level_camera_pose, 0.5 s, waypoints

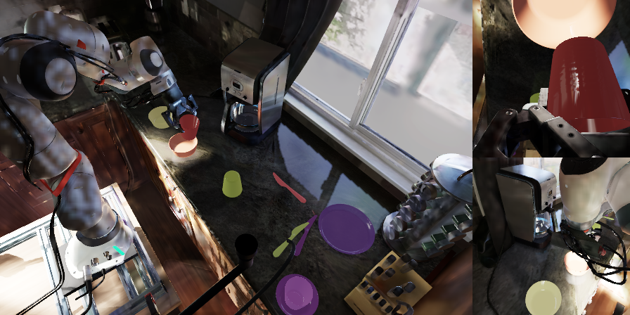R -182 767 825, 42 84 -33, 62 0 79, 74. Camera 915, 0 76 65, 100 0 0
R454692456542584467562500579074

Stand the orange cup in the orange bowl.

R444696459558572462555499583033
